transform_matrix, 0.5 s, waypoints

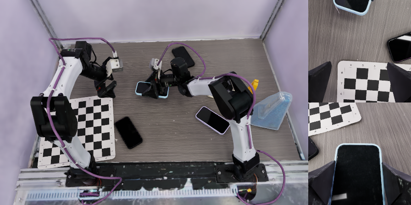R 381 75 86, 12 96 -23, 98 -15 -12, 75. L 347 211 155, 12 -65 -75, -98 -18 0, 90. Camera -202 12 948, 50 3 -86, -2 -100 -4
right matrix: 0.149 0.982 0.120 0.381 0.215 -0.151 0.965 0.075 0.965 -0.118 -0.234 0.086; gripper: 0.075
left matrix: 0.140 -0.983 0.118 0.347 -0.738 -0.183 -0.649 0.211 0.660 0.004 -0.751 0.155; gripper: 0.090

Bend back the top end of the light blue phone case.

right matrix: 0.012 0.995 -0.099 0.366 0.130 0.097 0.987 0.119 0.991 -0.024 -0.128 0.120; gripper: 0.060
left matrix: 0.151 -0.982 0.113 0.345 -0.738 -0.188 -0.648 0.216 0.658 0.015 -0.753 0.145
